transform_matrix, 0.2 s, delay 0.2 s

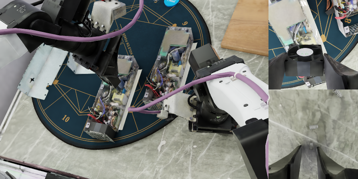R 258 -152 16, -3 26 -97, 100 9 0, 21. L 343 116 153, 35 -21 -91, -47 -88 2, 54. Camera 5 -206 701, 42 36 -83, 19 -93 -31
right matrix: -0.087 0.996 -0.026 0.258 0.962 0.091 0.257 -0.152 0.259 -0.003 -0.966 0.016; gripper: 0.021
left matrix: 0.810 -0.471 0.349 0.343 -0.424 -0.882 -0.207 0.116 0.406 0.020 -0.914 0.153; gripper: 0.054

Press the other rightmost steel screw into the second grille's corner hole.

right matrix: -0.085 0.996 -0.025 0.258 0.962 0.089 0.256 -0.152 0.258 -0.003 -0.966 0.016; gripper: 0.020
left matrix: 0.883 -0.302 0.359 0.338 -0.277 -0.953 -0.121 0.080 0.379 0.008 -0.925 0.153; gripper: 0.042
